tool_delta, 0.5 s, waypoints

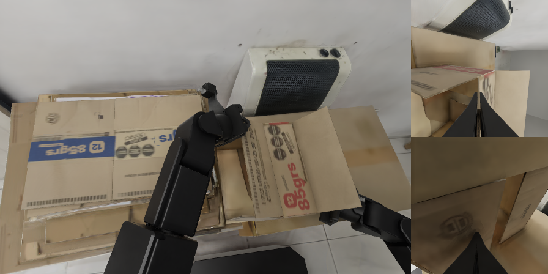R 332 602 108, -86 28 42, 44 0 90, 0. L 157 500 255, 76 52 40, 54 -84 7, 2. Camera 733, 10 92 39, 99 -11 0

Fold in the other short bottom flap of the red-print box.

R503506501499499499500 L500500500500500500498
